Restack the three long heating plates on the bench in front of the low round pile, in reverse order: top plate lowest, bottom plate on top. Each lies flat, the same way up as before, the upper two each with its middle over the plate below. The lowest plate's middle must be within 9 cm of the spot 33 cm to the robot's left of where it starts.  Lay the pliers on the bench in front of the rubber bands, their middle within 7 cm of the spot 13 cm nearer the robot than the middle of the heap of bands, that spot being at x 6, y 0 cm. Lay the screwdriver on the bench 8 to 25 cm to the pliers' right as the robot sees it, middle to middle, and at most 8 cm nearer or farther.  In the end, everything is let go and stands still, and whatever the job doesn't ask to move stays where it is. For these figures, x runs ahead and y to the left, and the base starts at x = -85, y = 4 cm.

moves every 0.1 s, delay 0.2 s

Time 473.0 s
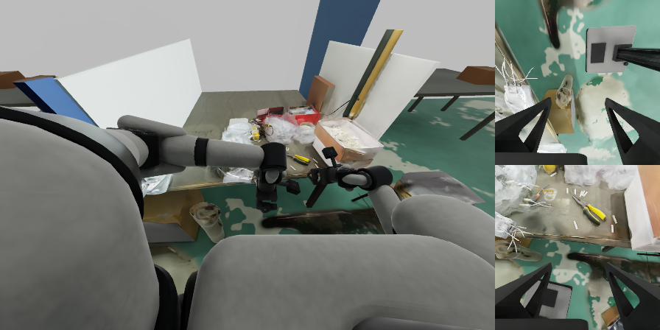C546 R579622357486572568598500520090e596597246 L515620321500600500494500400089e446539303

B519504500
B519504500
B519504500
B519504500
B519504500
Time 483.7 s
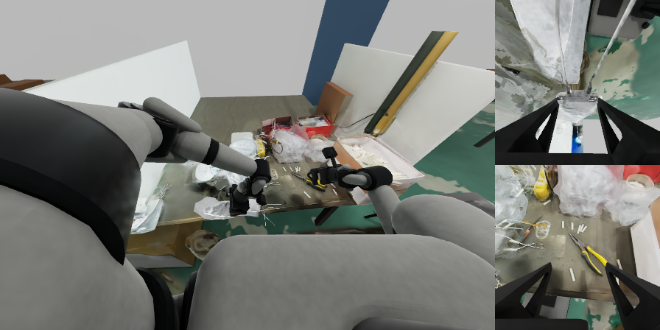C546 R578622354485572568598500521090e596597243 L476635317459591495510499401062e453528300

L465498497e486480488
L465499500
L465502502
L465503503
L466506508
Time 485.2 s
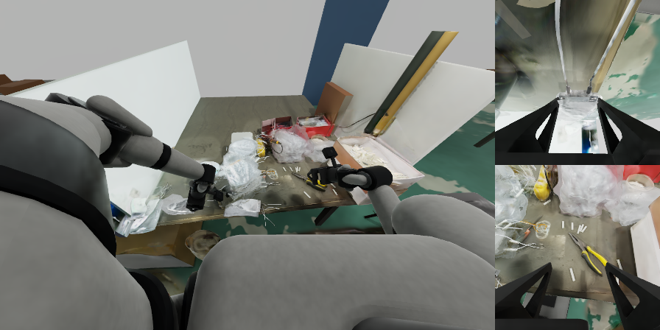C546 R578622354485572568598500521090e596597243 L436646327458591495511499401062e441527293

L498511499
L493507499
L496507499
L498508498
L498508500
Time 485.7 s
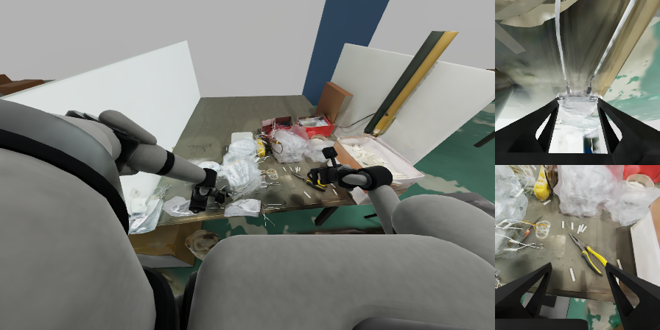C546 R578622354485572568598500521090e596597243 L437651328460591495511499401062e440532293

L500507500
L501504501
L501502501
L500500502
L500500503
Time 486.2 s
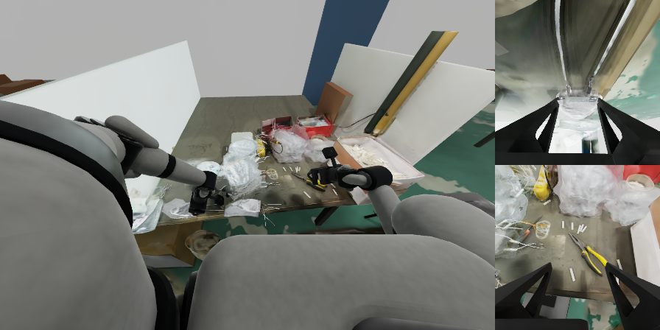C546 R578622354485572568598500521090e596597243 L436654327459591493511498401062e440534293

L500500502
hold
hold
hold
hold
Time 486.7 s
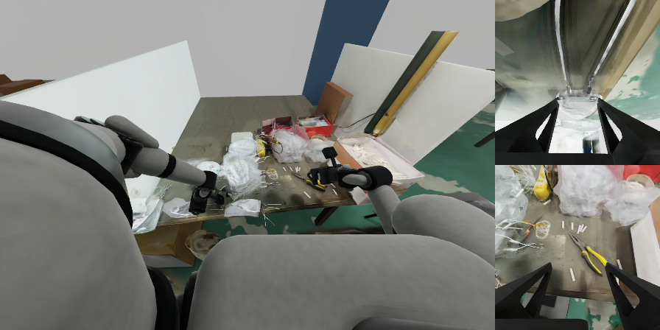C546 R578622354485572568598500521090e596597243 L436653328459591495510499401062e440534293

L500500500500499500518
L500500500500499500518
L500500500500500500517
hold
hold
hold
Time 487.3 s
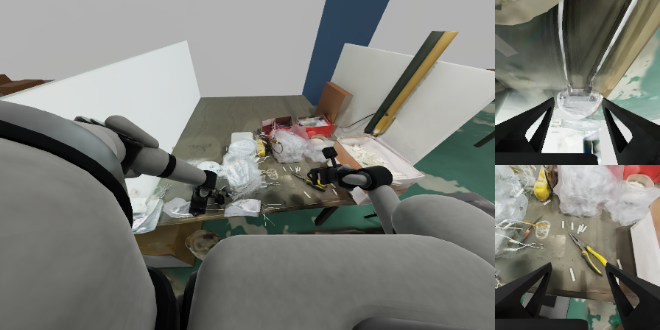C546 R578622354485572568598500521090e596597243 L436653328459591495511499401079e440532293

hold
L501482500
L502464501
L510463494
L515473483
L520486474
L523489477
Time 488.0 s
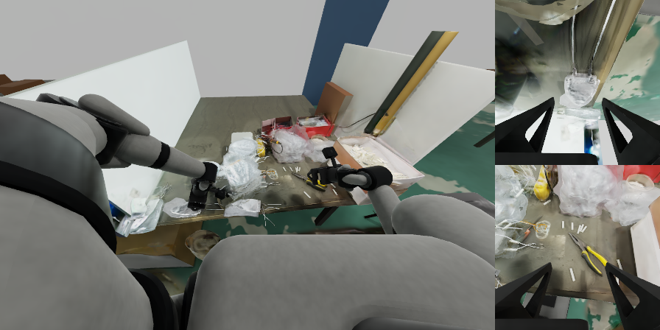C546 R578622354485572568598500521090e596597243 L441641327459591496510501400079e439525291

L523488480
L527490478e495502498
L532492484e498507501
L533496487499501499500
L534498487498502498500
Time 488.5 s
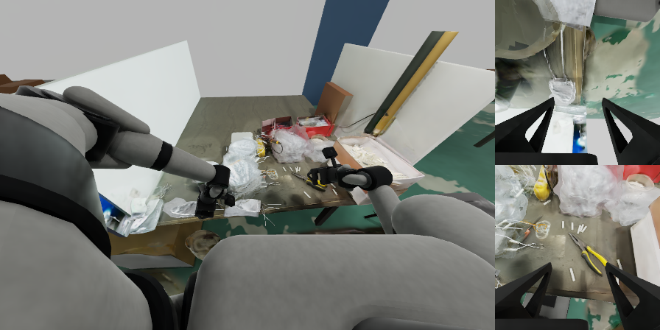C546 R578622354485572568598500521090e596597243 L454636316458591496510500401079e440524292

L539498493499503498500
L539499498499503498500
L539501499499504498500
L538501499499503499500
L538501500499503499500
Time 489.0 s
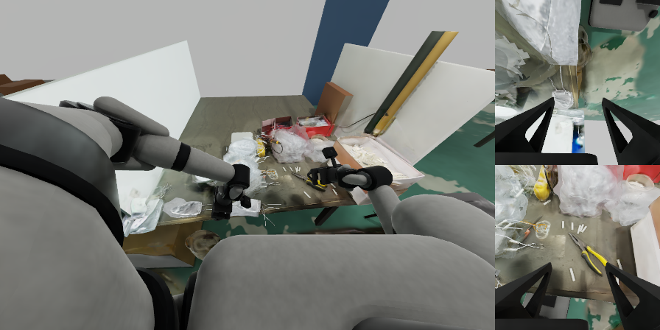C546 R578622354485572568598500521090e596597243 L471635315461592498506500400079e445529296

L537502502499503499500e528505514
L536502503499503499500e531501513
L538500509501504498500
L537501509500504498500
L535503511500503498500
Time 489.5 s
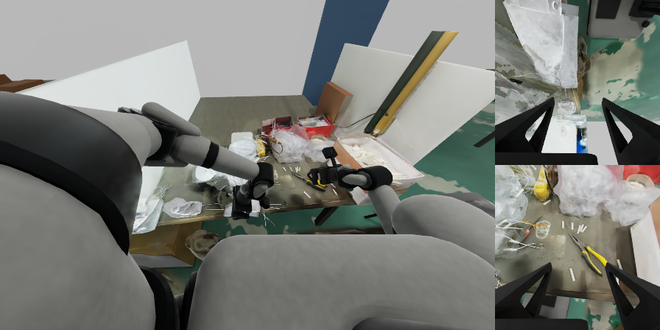C546 R578622354485572568598500521090e596597243 L489635318462592499501500400079e457533302

L533505511499503498500
L529505512499503499500e533495505
L519503506e525492503
L515500505
L514502506498501499500
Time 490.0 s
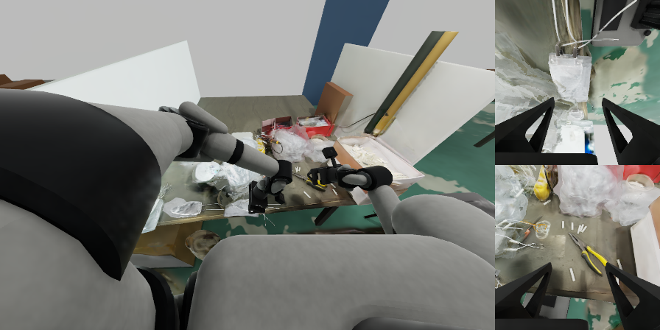C546 R578622354485572568598500521090e596597243 L503637324464593502496501400079e470534305

L512503507
L512502505
L509502505500502499500
L507503503e511495499
L506503502e512495499
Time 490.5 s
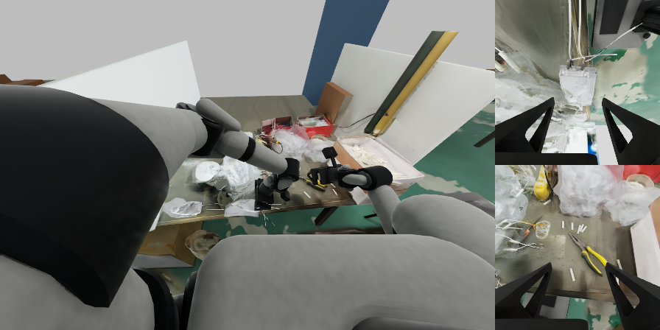C546 R578622354485572568598500521090e596597243 L508638328465594502495500400079e476533306

L508500505
L508500504
L506501501
L504501500
L502501499
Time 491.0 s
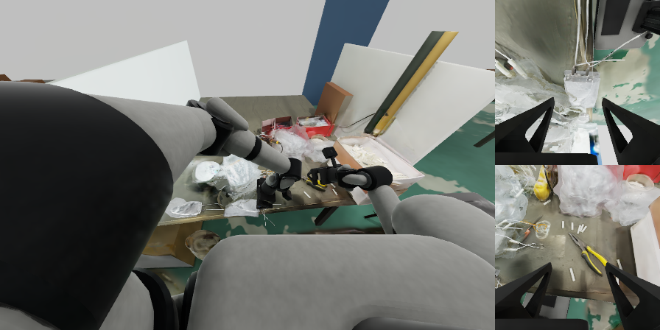C546 R578622354485572568598500521090e596597243 L510639330465594503494501400079e480532305

L501500498
L501500498
L501501498
L501501498
hold
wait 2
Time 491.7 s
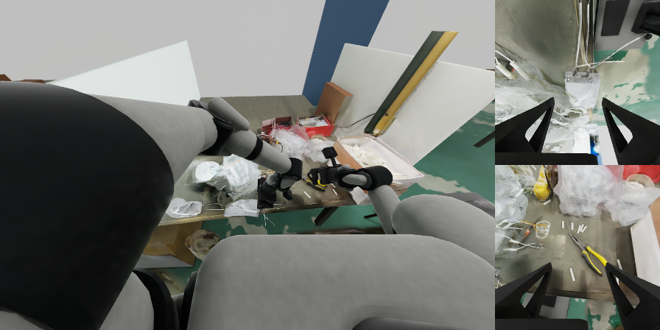C546 R578622354485572568598500521090e596597243 L511639330465594502494500400079e480533305

L497514499499505499500
L493529498499510499500
L492523496498507501500
L496516496
L499515501
L497513500
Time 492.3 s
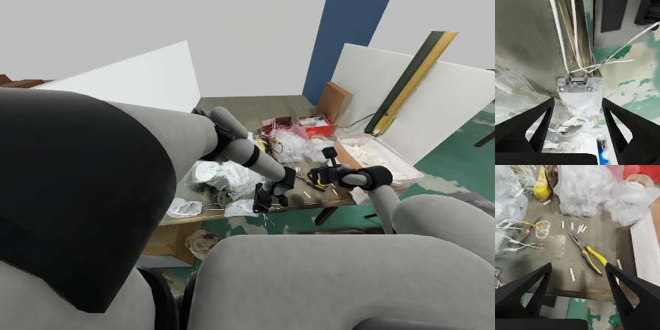C546 R578622354485572568598500522090e596597243 L508648330466594504485498401079e480537305

L498508499
L500502501
hold
L500501501501500500460
L500501501501500500460
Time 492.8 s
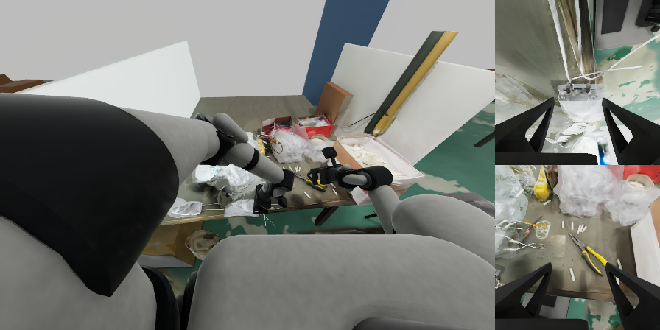C546 R578622354485572568598500521090e596597243 L508650329466594503485498401079e481539305

L500501501501500500460
L500500501501500500460
L500500501501500500460
L500501500500500500460
L503496497500496500490
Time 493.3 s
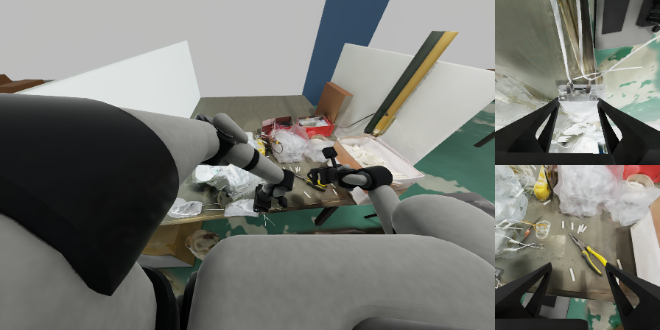C546 R578622354485572568598500521090e596597243 L508650330466594504485499401062e481539305

L505492494500492500490
L506491491499487500490
L506490490499485500490
L501479489499487500490
L495468490500490501490
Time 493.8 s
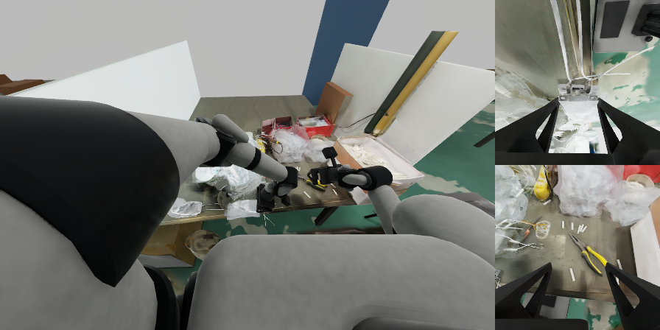C546 R578622354485572568598500521090e596597243 L512647327467594499500499400062e480540305

L494476496501495502490
L496490502
L497498500
L497498500
L497498500
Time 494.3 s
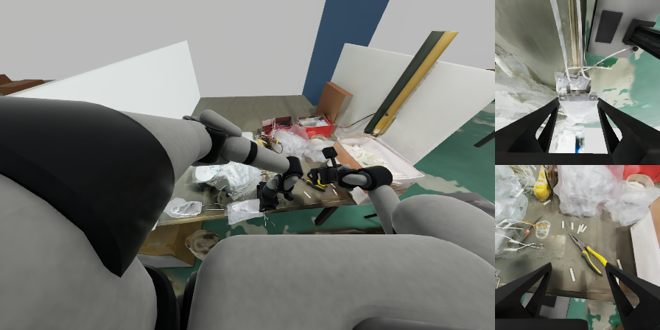C546 R578622354485572568598500521090e596597243 L511640324467594496509499400062e476539306

L497498500
L498498500
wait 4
L486499495
L472498490
L463498490
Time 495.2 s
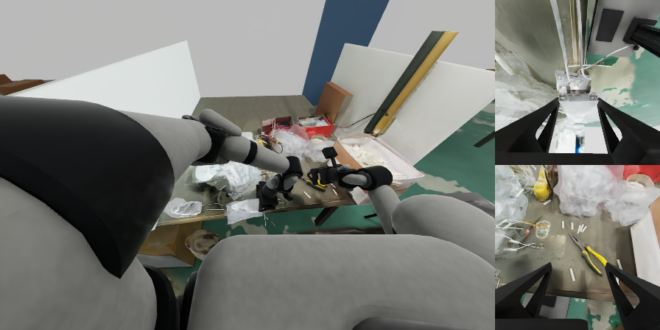C546 R578622354485572568598500521090e596597243 L510639323466594496508499400062e474537306

L463498493e475482495
L466498494e478479494
L467496496
L466498496
L466499497
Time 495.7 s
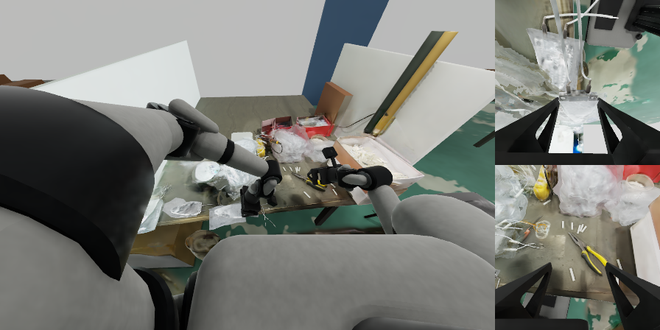C546 R578622354485572568598500521090e596597243 L490638318465593495509498400062e462531303

L465500498
L466499498
L467500498
L466500497
L465500500
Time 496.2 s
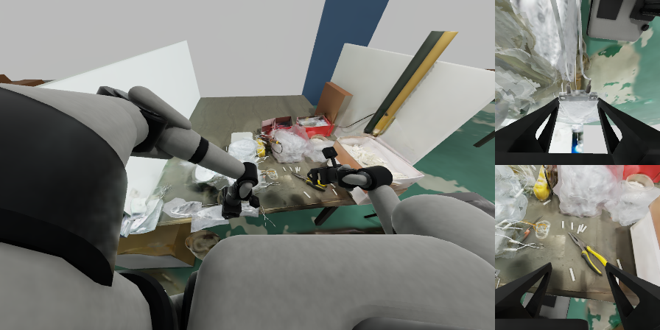C546 R578622354485572568598500521090e596597243 L470638315465594496509499400062e450524297

L466500502
L466501503e479494485
L467502510e480498487
L467505512
L469506514
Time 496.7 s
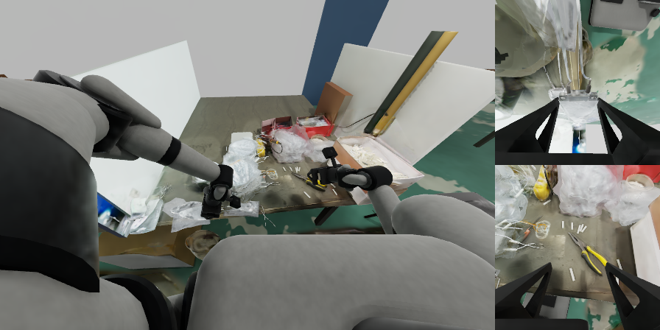C546 R578622354485572568598500521090e596597243 L453638316465593496509499400062e443520292

L472506520
L473506523
L477506523e492509497
L485506515e491509497
L491513505
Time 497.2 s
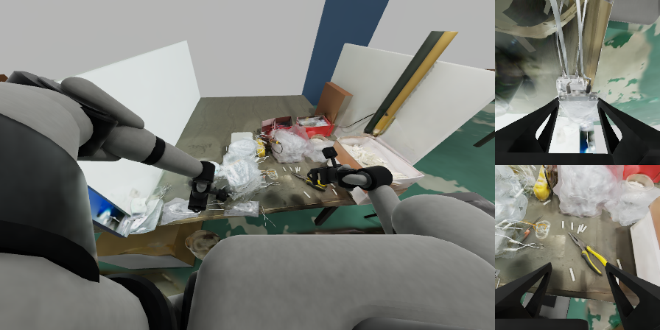C546 R578622354485572568598500521090e596597243 L440640327465594497508500400062e440520290

L495516502
L497516501
L501513504
L501510505
L501507505
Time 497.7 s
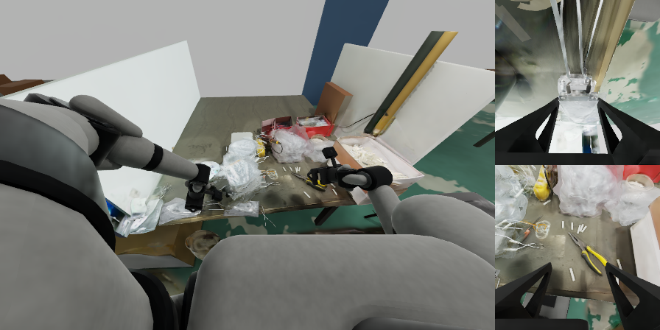C546 R578622354485572568598500521090e596597243 L436646327465594494510498401062e438526290

L501507504
L502508505e497510500
L502509504e497510500
L501508500
L497505497
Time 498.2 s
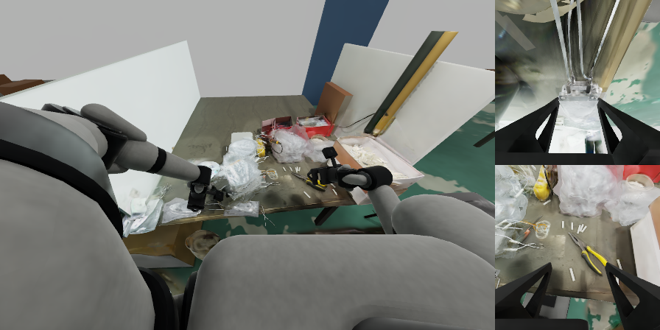C546 R578622354485572568598500521090e596597243 L439650330467594497509500400062e438529291

L497502500
L498501501
L498501501
L498501500
L498501500
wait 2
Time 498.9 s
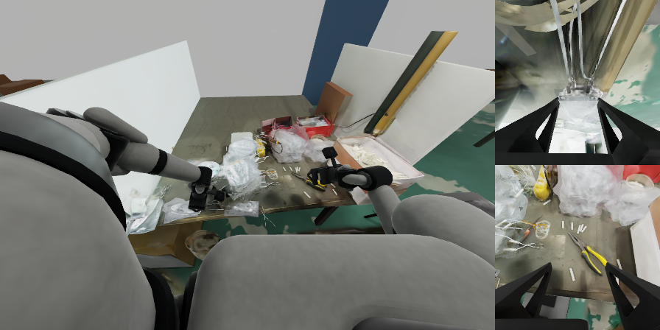C546 R578622354485572568598500521090e596597243 L438650330466594496509500400062e438530291

hold
hold
hold
L500501500500499499518
L500501500500499499518
L500501499499500500516
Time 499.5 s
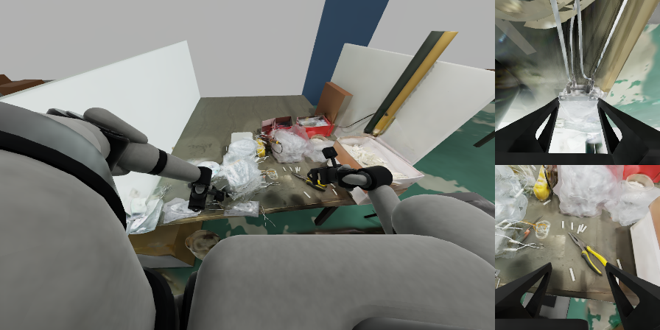C546 R578622354485572568598500521090e596597243 L437650329466594496509500400070e438530291

hold
L501499501
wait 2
L503481499
L503462497
L511465491
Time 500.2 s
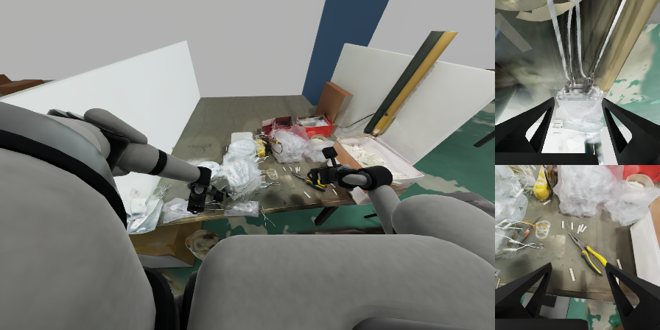C546 R578622354485572568598500521090e596597243 L438649329466594495509498400078e437528291

L516481482
L525494471
L529497474
L530497480e497508501
L531498482e498512503
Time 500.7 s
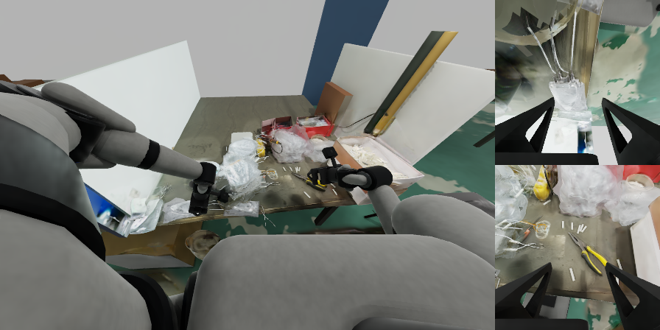C546 R578622354485572568598500521090e596597243 L446639319466594495510498400078e436521288

L522501486
L521501492500501500500
L531499496501503500500
L542500496500505499500
L529500496500504499500
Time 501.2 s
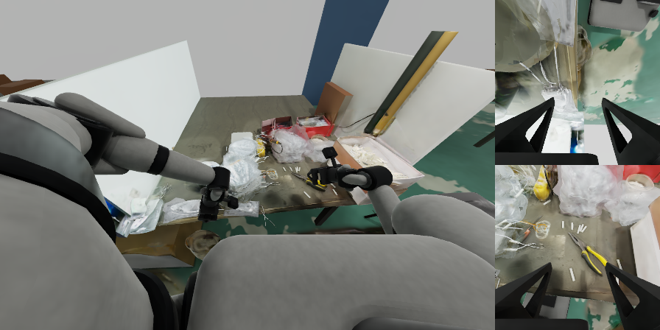C546 R578622354485572568598500522090e596597243 L461638315465594497508499400078e438526291

L526501499500503500500
L530500502500503501500
L541500504500505499500
L526500502500503500500
L523501503500503501500
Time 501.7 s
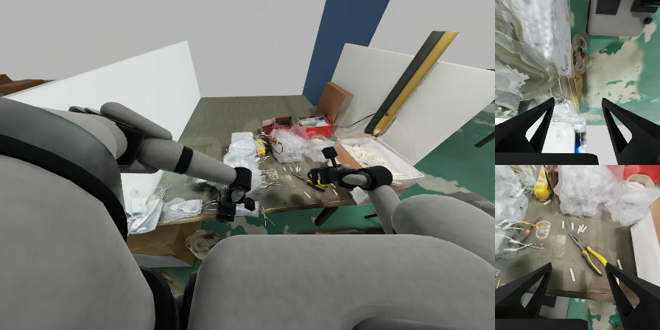C546 R578622354485572568598500521090e596597243 L476638315466594498501499400078e445531296

L528502506500503501500
L538501507500504500500
L527501502500503500500e524500509
L523503504499503500500e526497508
L527503514501504500500
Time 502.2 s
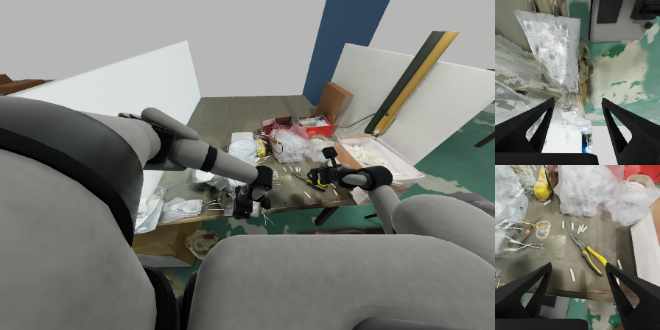C546 R578622354485572568598500521090e596597243 L491639317466594500496498400078e457535302

L530503516501504500500
L524502508500503499500
L517503508500502499500
L514504510500502500500
L514504510e520496502
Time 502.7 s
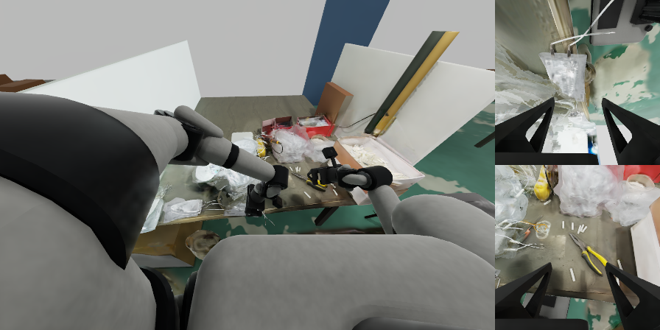C546 R578622354485572568598500521090e596597243 L500640324465594502492499400078e467536305

L515503506e518495502
L510501506500502500500
L508500506
L506501504
L507501505501502500500
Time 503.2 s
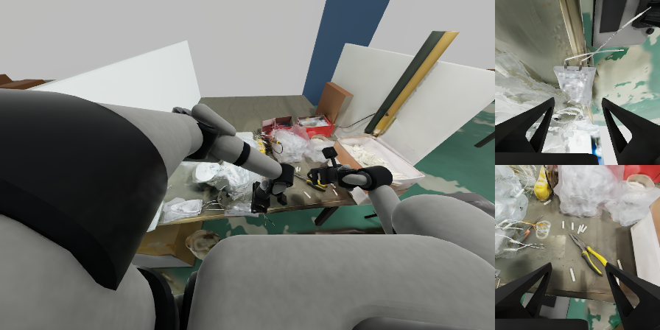C546 R578622354485572568598500521090e596597243 L505642326466594502490499400078e473535305

L506502505
L506502503
L504501502
hold
hold
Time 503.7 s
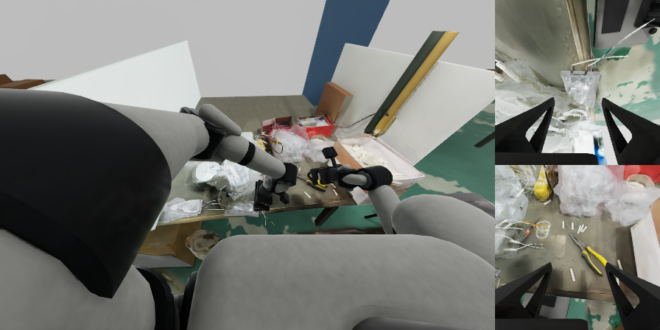C546 R578622354485572568598500521090e596597243 L508642329466594504489500401078e476536305

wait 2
L498515499499502499500
L495530499499503499500
L495523497
L498516497
L499514501
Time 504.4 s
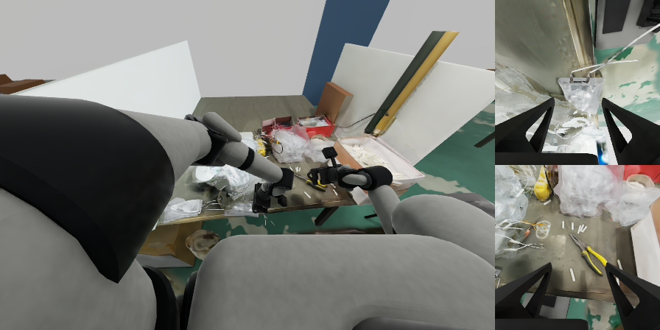C546 R578622354485572568598500521090e596597243 L505650328465594503486498401078e476540305

L497512501
L499507500
L500502502
hold
L500500501500500500460
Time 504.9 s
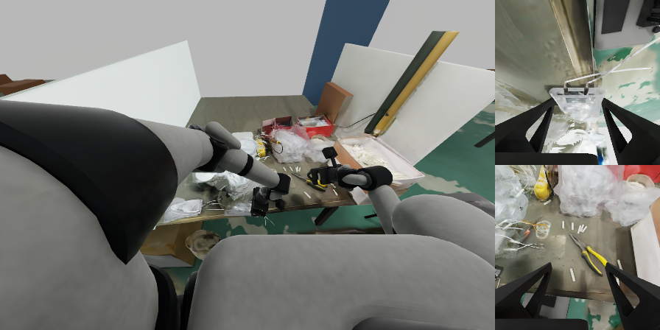C546 R578622354485572568598500521090e596597243 L505654328466594503486499401078e476544305

L500500501500500500460
L500499501501501500460
L500499500500500500460
L499500501500500500460
L500500500500500500460
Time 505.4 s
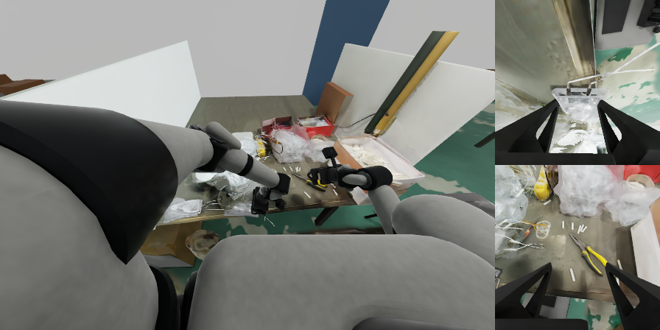C546 R578622354485572568598500521090e596597243 L505654329467594503486499401062e477544305

L503494497500497500490
L505489495500493500490
L507486493500487500490
L507486493500483501490
L501477490500487501490
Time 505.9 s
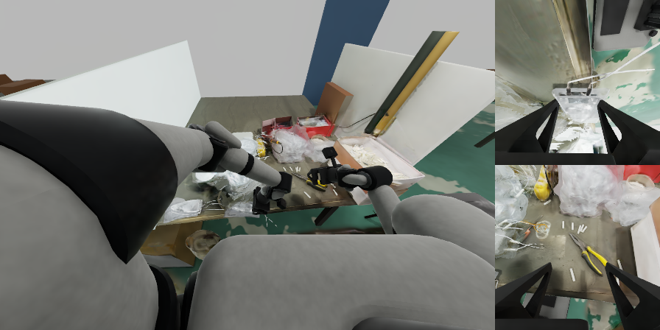C546 R578622354485572568598500521090e596597243 L508650327467594500498499400062e475543305

L498466489499491501490
L495475496500496501490
L496490504
L497498501
Le502496500
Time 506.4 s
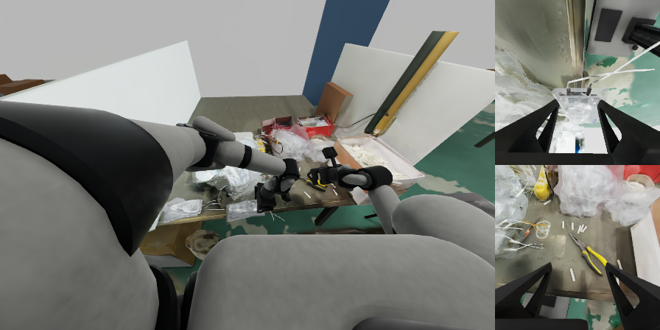C546 R578622354485572568598500521090e596597243 L509641324467594496509498400062e472542306

hold
L500498501
L501498502
L500499502
hold
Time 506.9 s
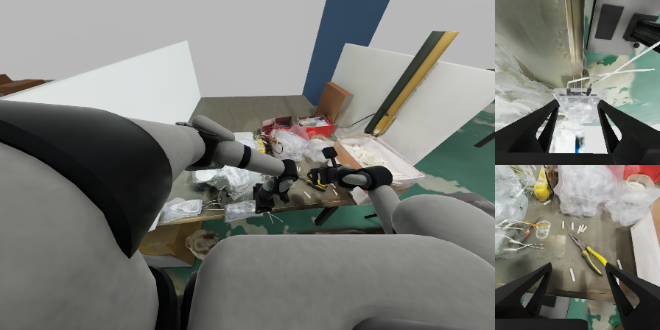C546 R578622354485572568598500521090e596597243 L507641323466594495509498400062e472542306

hold
hold
hold
hold
L487495496
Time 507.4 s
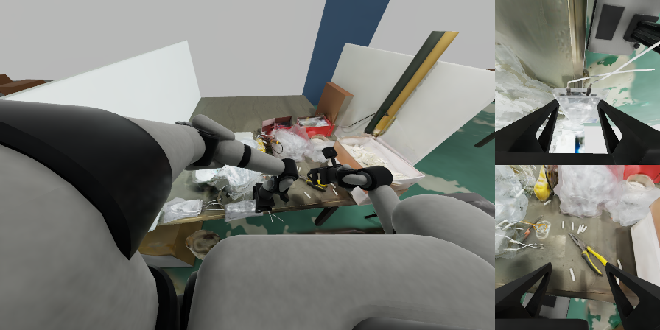C546 R578622354485572568598500521090e596597243 L507641324466594495509498400062e470540305

L473490492
L465488490
L462490493
L464492492e479474492
L465492492e482473492
L465492496501499500490
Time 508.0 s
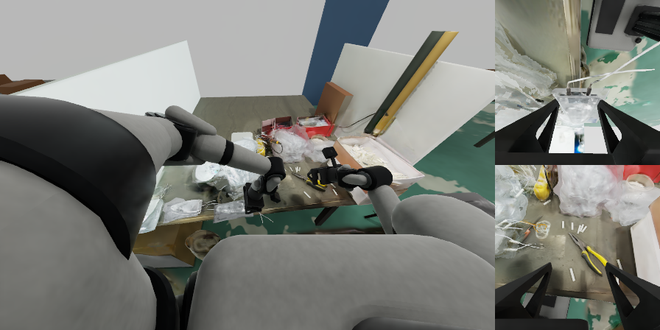C546 R578622354485572568598500521090e596597243 L493637319466594495509498400062e460534303

L465496497
L463498496
L462499493
L465498494
L465498494
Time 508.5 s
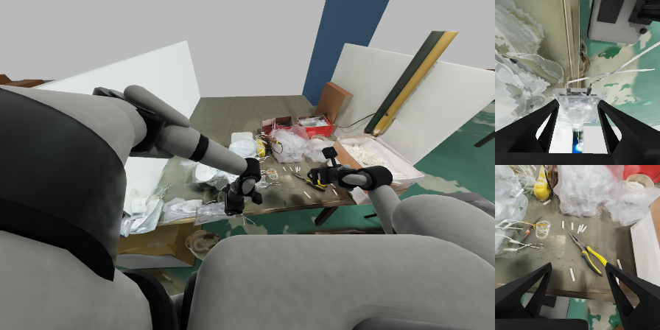C546 R578622354485572568598500521090e596597243 L474635317466594496509499400062e450524297

L464499496
L464500499500499500490
L465500500
L466502505
L465503512
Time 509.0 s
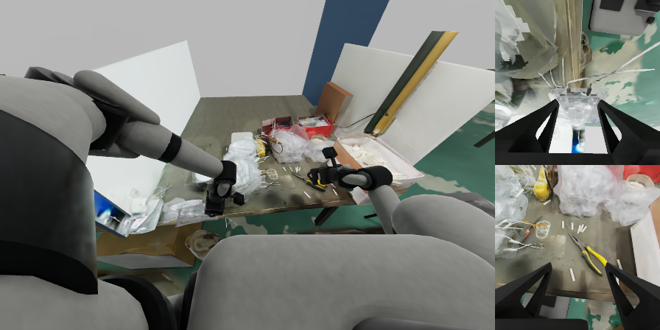C546 R578622354485572568598500521090e596597243 L458635317467594497510500400062e443519292

L466502514e486501490
L469504516e487506493
L472508515
L476508514
L485506509
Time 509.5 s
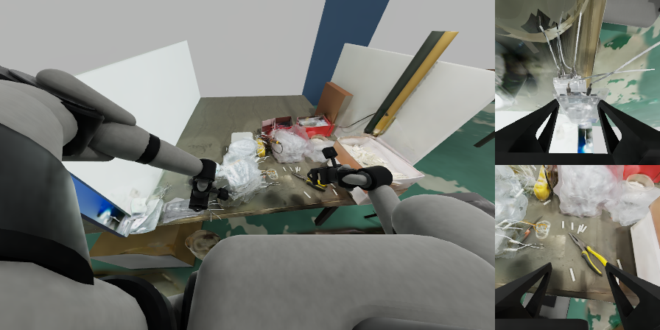C546 R578622354485572568598500521090e596597243 L442637325466594497510500401062e438518288

L491510504
L497515500
L498516498e495516502
L500513499e495514501
L497510497
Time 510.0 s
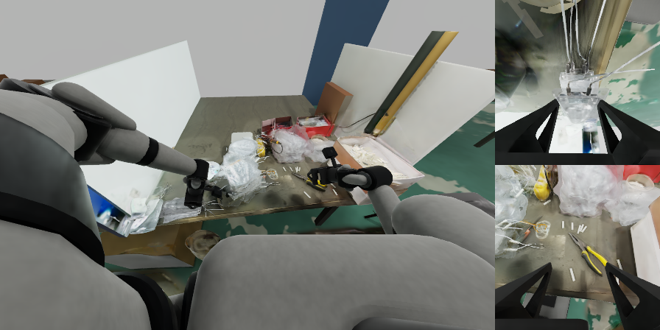C546 R578622354485572568598500522090e596597243 L438642329467594497510500400062e438522289

L492506497
L495506497
L498508496
L497509497
L498507498
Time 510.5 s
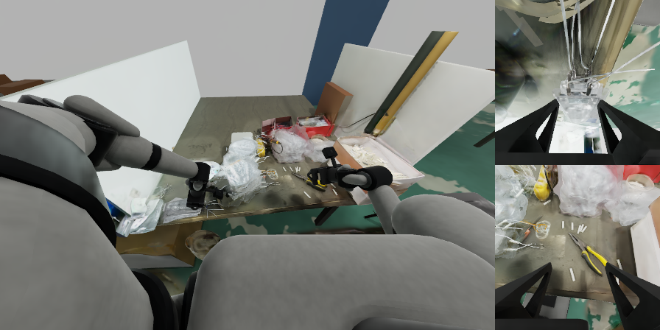C546 R578622354485572568598500521090e596597243 L437646329467594496511500401062e437525290

L500504500
hold
hold
hold
hold
